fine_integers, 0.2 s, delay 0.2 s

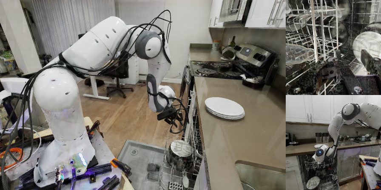R 648 -9 -172, 39 -44 -81, -50 63 -59, 36. Camera -16 -501 451, 52 73 -44, 81 -58 0
64842,-884,-17197,-9316,26220,-8342,3634

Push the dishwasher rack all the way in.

60673,1289,-12787,-9251,26327,-8760,8373
